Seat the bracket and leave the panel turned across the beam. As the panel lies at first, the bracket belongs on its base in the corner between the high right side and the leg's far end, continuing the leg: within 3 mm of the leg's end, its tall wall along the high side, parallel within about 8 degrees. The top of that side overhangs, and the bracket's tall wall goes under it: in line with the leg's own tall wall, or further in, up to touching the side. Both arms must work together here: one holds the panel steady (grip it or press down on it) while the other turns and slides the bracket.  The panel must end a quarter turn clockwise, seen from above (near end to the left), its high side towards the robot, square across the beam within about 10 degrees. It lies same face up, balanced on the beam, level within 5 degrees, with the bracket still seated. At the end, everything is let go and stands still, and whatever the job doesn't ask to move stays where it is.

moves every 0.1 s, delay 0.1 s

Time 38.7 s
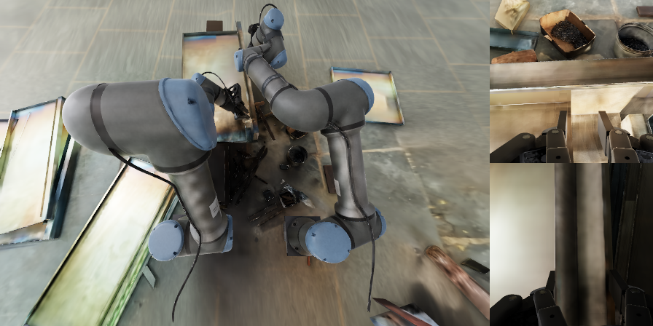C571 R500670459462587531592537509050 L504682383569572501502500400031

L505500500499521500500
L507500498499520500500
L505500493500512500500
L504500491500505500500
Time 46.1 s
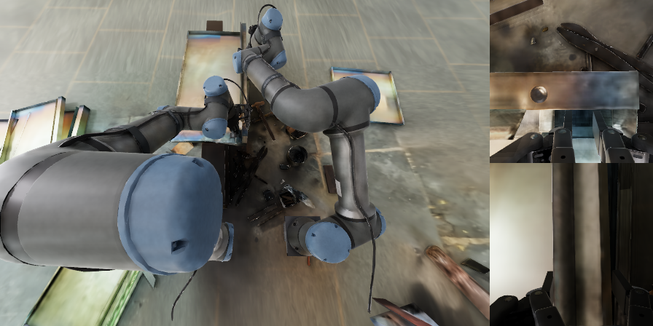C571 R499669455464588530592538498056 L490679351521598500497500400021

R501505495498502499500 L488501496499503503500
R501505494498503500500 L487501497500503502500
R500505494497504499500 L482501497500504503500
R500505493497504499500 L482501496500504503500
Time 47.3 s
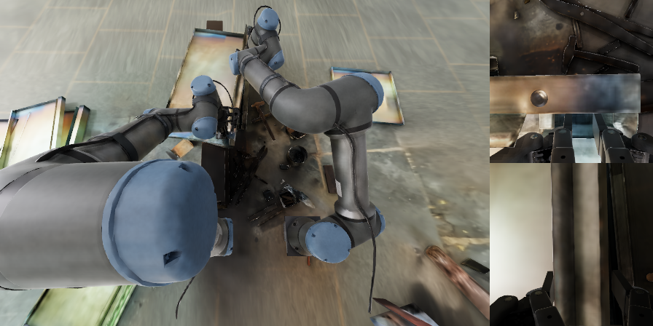C571 R497669450468590529592538486056 L474679349514599498484500401021

R501506495498502500500 L488501498499503500500
R500505495498503499500 L487501498499503500500
R499505494497504499500 L483501498500504500500
R499505494497504499500 L482501498500504500500
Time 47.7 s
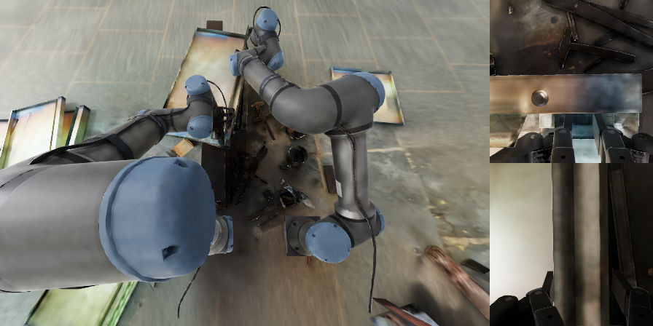C571 R496668449468590529591537482056 L469679348515599496480499402021

R500506493497504500500 L482501498500504500500
R501506495498503500500 L488501498499503501500
R501506495498502500500 L488501499500503501500
R499505495498502499500 L487501499500503500500
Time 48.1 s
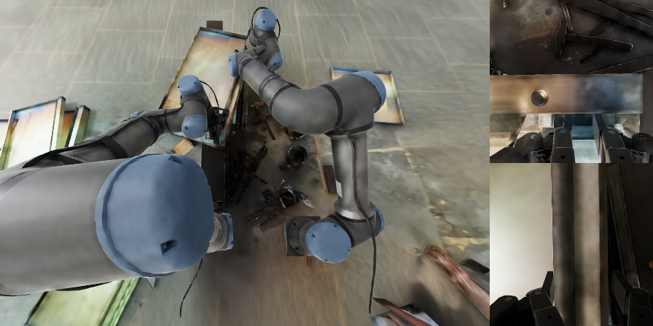C571 R496669447469591528590538478056 L464679348514599496476499403021

R499505493497503499500 L482500500500504500500
R499505493497504499500 L483500499499504500500
R499506493497504500500 L483500499499505500500
R500506495498503500500 L488500500
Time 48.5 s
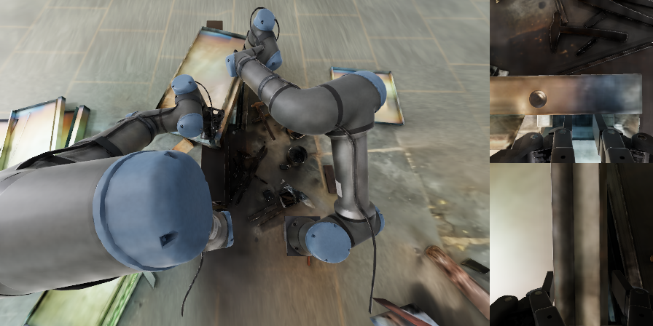C571 R495668446470591527589537474056 L459679348514599495471499404021

R500506495498502500500 L488500501500503500500
R499506495498503500500 L487500501500503500500
R499506494497503500500 L482500502500504500500
R499506494497504499500 L482500502500504500500
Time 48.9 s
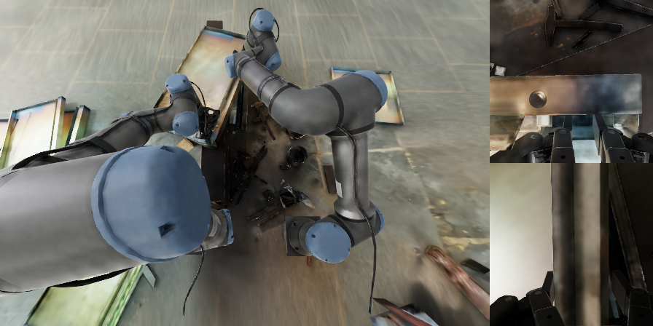C571 R494668445470591527588538470056 L455678348514599494467499405021

R499506493497503499500 L482500502500504501500
R498506493497504500500 L482501502500504501500
R498506493497503500500 L483501502500504500500
R498506494497504500500 L483501502500504500500
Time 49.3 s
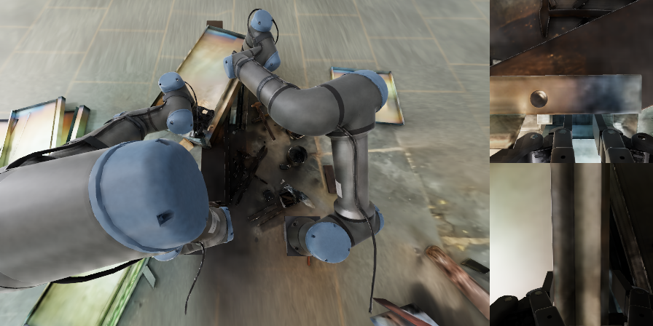C571 R493668443471592526586537466056 L448678349513599494463499407021

R498506494498503500500 L483502502499504500500
R498506494498504500500 L483502502499504500500
R498505494497503500500 L483502503499504500500
R498505494497504500500 L483502503499504500500
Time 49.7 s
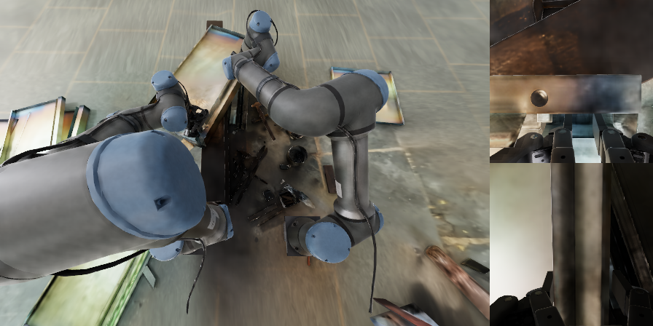C571 R492668441471592526584537461056 L443678350513599493458499409021

R498505494497503500500 L483502503499504500500
R498505494498504500500 L483502503499504500500
R497505494497503500500 L483502503500504500500
R498505494497504500500 L483502503500504500500
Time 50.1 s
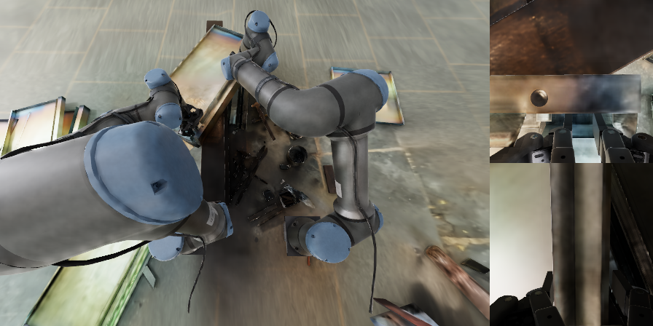C571 R490668440472593525582537456056 L436677351513599492453499412021

R497505494497503500500 L483502503500504500500
R497505494498504500500 L484502504499504500500
R498506494498503500500 L484502505499504500500
R498505494498504500500 L484502505499504500500
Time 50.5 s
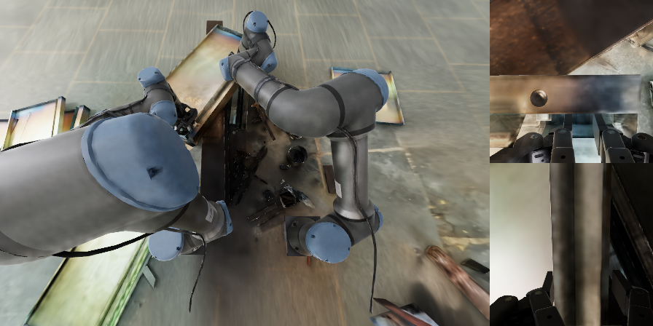C571 R489668438472593525580537453056 L431677352512599492449499414021

R497505495497503500500 L483502505500504500500
R497505494497504501500 L483502504499504500500
R497505495497503501500 L483502504499504500500
R498507494498504500500 L484502504499504500500
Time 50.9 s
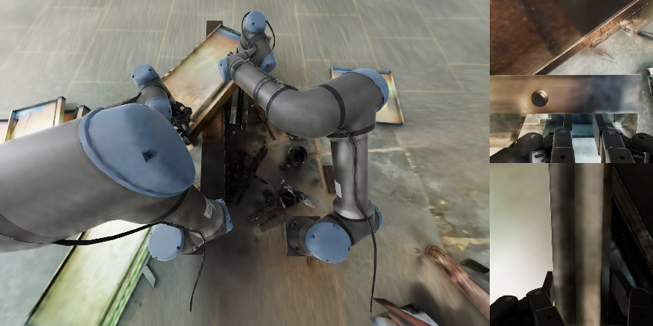C571 R488668437471593524577537449056 L425677354512599491445499417021

R497506495498503500500 L484502505500504500500
R497506494498504500500 L484502506500504500500
R496505495497503501500 L484502507499504500500
R497505494497503500500 L484502506499504500500
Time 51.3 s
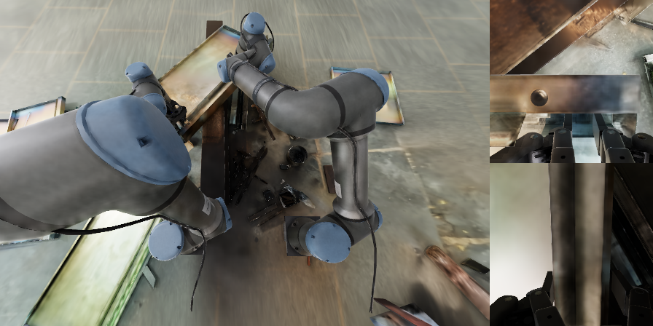C571 R486668436471593524575537445056 L420677356511599490441499419021

R497505495497503500500 L484502506499505500500
R497506495498504500500 L484502506500505500500
R497505495498504501500 L484503507500504500500
R497505495498503501500 L485503506500504500500
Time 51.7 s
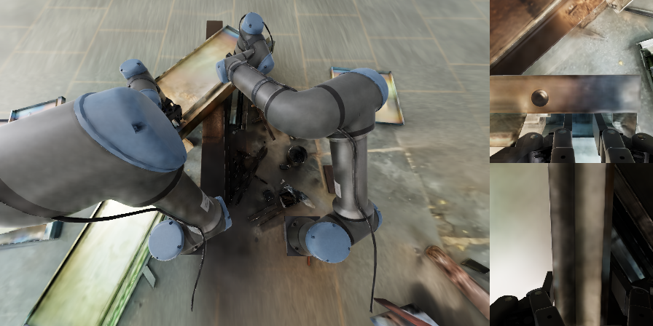C571 R485668435471593523572537441056 L414677359511599489436498423021

R496505495498503500500 L485503507499504500500
R496505495498503500500 L485502507499504500500
R496505495497504500500 L485502508499504500500
R497505495497504501500 L485502507499504499500
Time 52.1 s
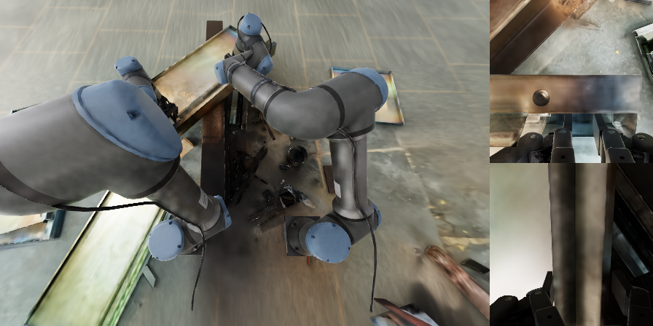C571 R483668434471593523569537437056 L409677362510599489433498426021

R496505495497504501500 L485502507499504499500
R496505495498503501500 L485503507500504500500
R496505495498503500500 L486503508500504500500
R496505495498503500500 L486503508500504500500
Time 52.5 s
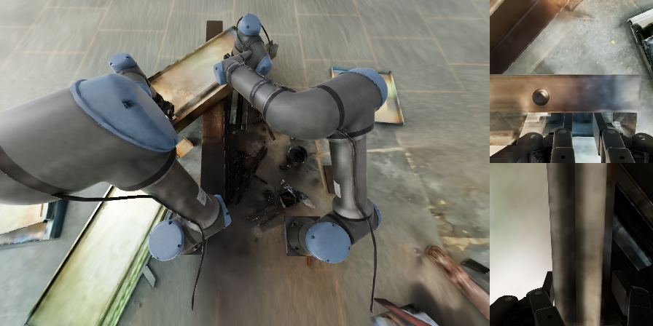C571 R481668433470593522565537434056 L404676364509599488429498429021

R496505495498504500500 L486502508499504500500
R496505495498504501500 L486502508499504500500
R496505495498504501500 L486502509499505500500
R496504496498503501500 L486503509499504499500
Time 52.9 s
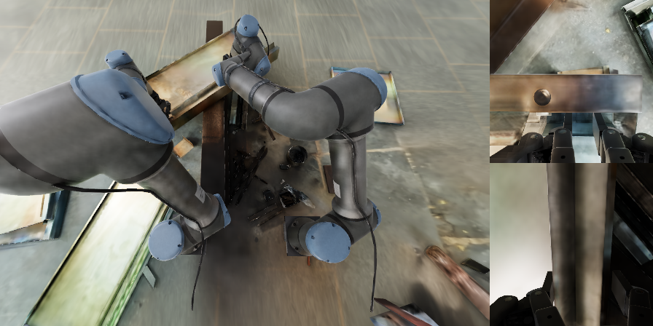C571 R480668431470593522562536430056 L399676368509599487426498433021

R496504496498503501500 L486503509499505500500
R496504496498503501500 L486503509500504500500
R496504495498504501500 L486503509500504500500
R496504495498504500500 L487503509500504499500
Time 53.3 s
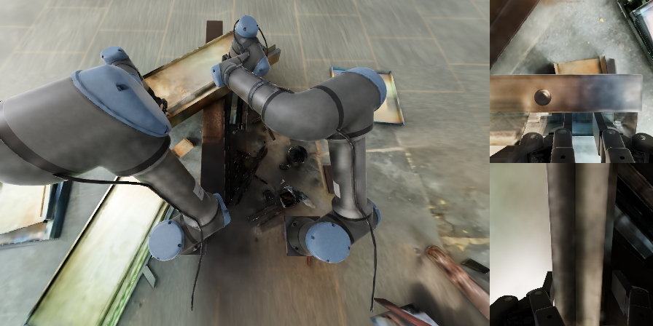C571 R478668431469593522558537427056 L394676371508599487422498437021

R496505495498504501500 L487503509499504499500
R496505496498503501500 L488503509499505500500
R496504496498503501500 L487503510499504500500
R496504496498503500500 L487503510499505500500
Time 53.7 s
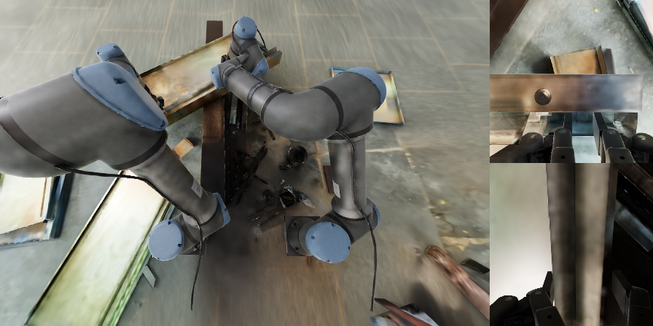C571 R476668429469592522554536424056 L388676375507599486418498442021

R495504495498504501500 L487503510499504499500
R495504495498504501500 L487503510500505500500
R496504495498504501500 L487503510500504500500
R496504496498503501500 L488504510500504500500
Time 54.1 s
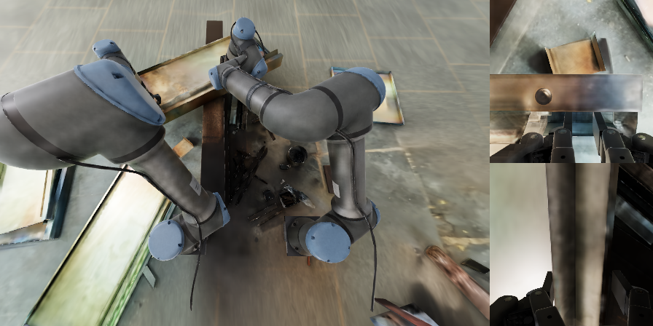C571 R474668429468592522550536421056 L384676378507599486416498446021

R496504495498504501500 L488504511499504499500
R495504495498504501500 L488504511499505499500
R495505494498504501500 L488503511499505500500
R496505495499504501500 L488503511499505500500
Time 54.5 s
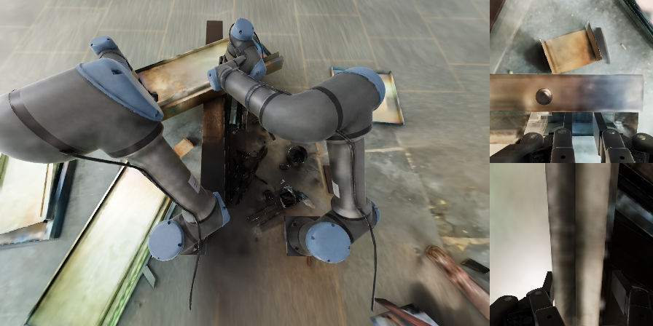C571 R472668427468592522545536418056 L380676383506599485413498451021

R496505494498504501500 L488503511499505500500
R496504494498504501500 L488504511499505500500
R496504494498504501500 L488504511500505500500
R496504494498504501500 L489504511500505500500
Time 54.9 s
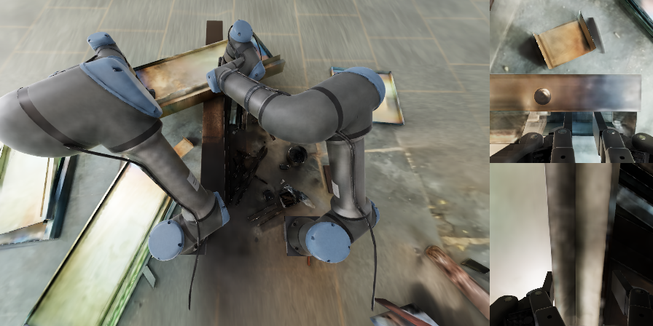C571 R471668426467591523540536415056 L375675387504599484410497457021

R496504492498505502500 L489503511500505499500
R495505489498505502500 L489504511499506499500
R495504487498505502500 L488504511499507499500
R495505487498505502500 L488504511499507500500
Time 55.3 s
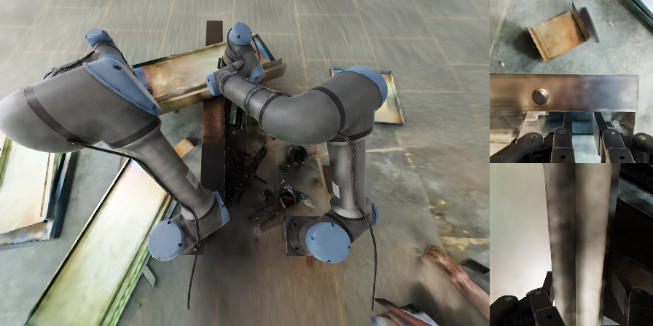C571 R469668424466591524534536413056 L372675391504599484407498463021

R495505487498506502500 L488504511499507500500
R495505487498506502500 L488504511499506500500
R495505487498505501500 L489504510499506500500
R497505485498504501500 L492504505499505500500
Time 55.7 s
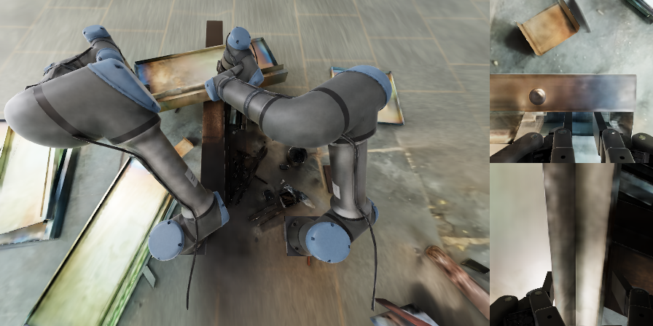C571 R467668420465590525527535410056 L367675395502599484404497471021

R498505483499504501500 L494504501499505499500
R498505481499504501500 L496504499499505499500
R498505482499504501500 L495504499500505499500
R498505481498504501500 L496505499500505500500
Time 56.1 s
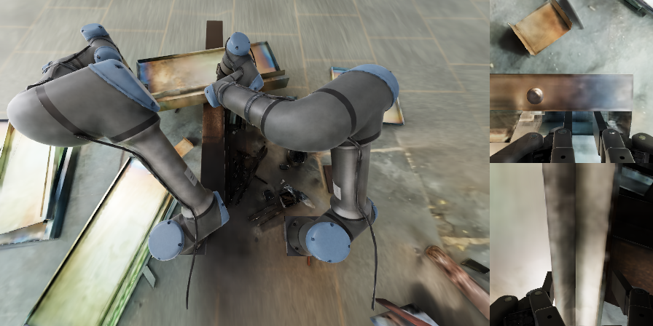C571 R466667414464589527521536409056 L365675396501599483403497477021

R498505481498504502500 L495505499499505500500
R498505481498504501500 L496504499499504500500
R498505482499503501500 L496504499499504499500
R499506482499503501500 L497504496500504499500
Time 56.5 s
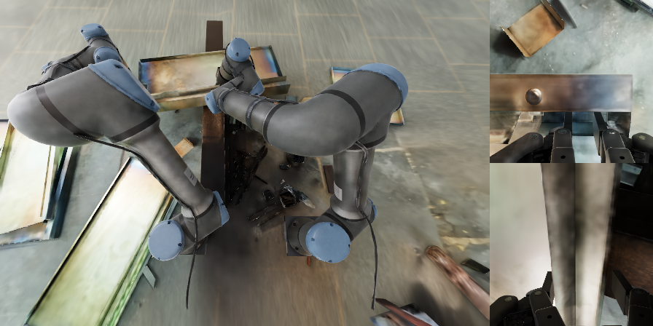C571 R465667409463589528515535408056 L363675396500599483402497482021

R499506482 L498504493499504499500
R499506481498502500500 L499504492
R499506481498502500500 L498501493500502500500
R500506480 L498501492500503500500
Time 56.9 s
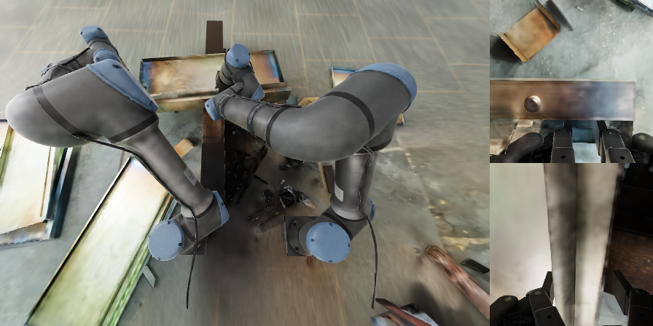C571 R464667403462588529512535407056 L363676395500598483401498486021

R500506481499502500500 L498501492500503500500
R499505481499502500500 L498500492499503500500
R499505482499503501500 L498501492
R499505481 L499501491500503500500
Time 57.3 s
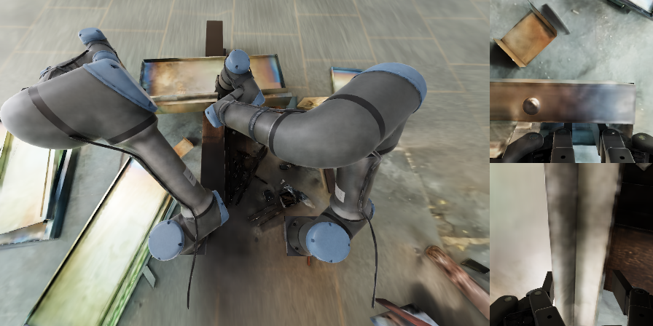C571 R464667397462588530509535407056 L362676392499598483401498489021

R500506481 L499501490
R500506481499501500500 L499500489500503500500
R500506481499502500500 L498500489
R500506481 L499501489
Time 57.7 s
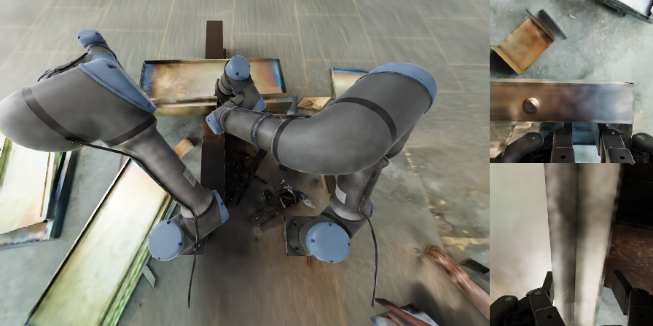C571 R463667390461587531506536407056 L361676388499598483400497493021

R499505481498502500500 L499501490500502500500
R500505481 L499501490
R499505481 L499501490500503500500
R500506484499501499500 L499501491
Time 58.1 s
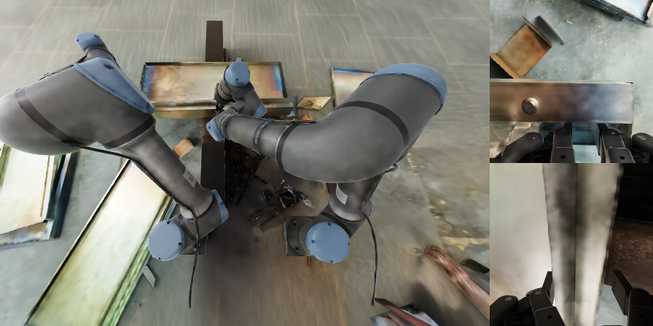C571 R463667385461587531504535406056 L361676385498599483400497494021

R500506488 L499500493
R501505495 L500494495497500500500
R501504500 L500489496494500500500
R501504501 L501485501487500499500
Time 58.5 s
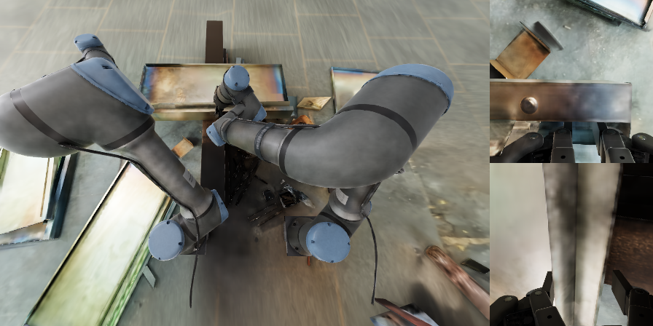C571 R462667382462587531503535406056 L360673383498598480400497495021

R501505501 L502488504482500499500
R501506499 L502494505485500499500
R501506499 L508500503486500499500
R502505499 L513504502485500499500
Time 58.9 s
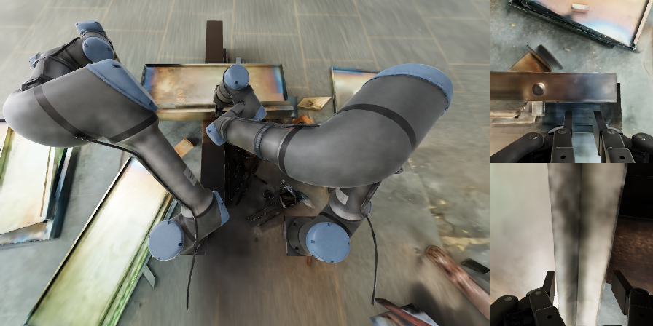C571 R462666383462587531503535406056 L361669384499593463400497496021

R502506499 L513504503485500499500
R501504499 L513505502488500499500
R501503499 L515505501491500499500
L518504502490500499500
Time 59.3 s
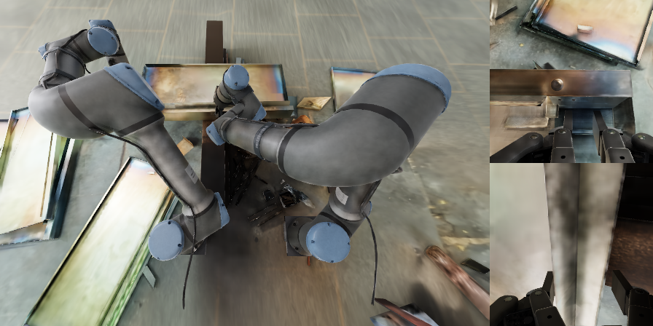C571 R463668382462587530503534406056 L366669385500586448400497496021

L517504501490500499500
L516504502491500499500
L511505501494500500500
L511505501495500500500
